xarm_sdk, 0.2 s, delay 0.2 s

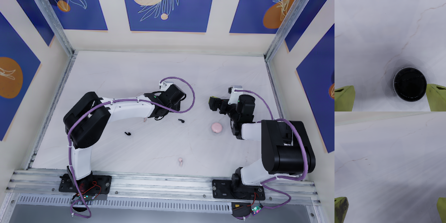R 388 -268 80, 87 24 -42, 17 -96 -21, 94. L 371 -11 64, 66 -7 -75, -6 -100 4, 73. Camera -132 -38 836, 50 3 -86, 4 -100 -1
right.set_servo_cartesian([387.8, -267.7, 79.6, -153.8, -62.0, -13.6])
right.set_gripper_position(850)
left.set_servo_cartesian([371.4, -11.0, 64.1, 176.9, -41.7, -1.5])
left.set_gripper_position(658)

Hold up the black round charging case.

left.set_servo_cartesian([368.6, -26.2, 55.6, 181.1, -40.7, -1.6])
left.set_gripper_position(646)
